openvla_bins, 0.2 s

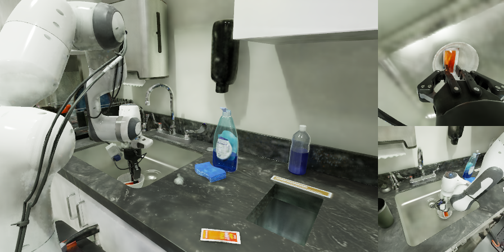R -243 247 1004, 0 96 26, -47 -23 85, 29. Camera 405, -1 -96 -28

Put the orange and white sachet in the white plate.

128 128 128 128 128 128 1
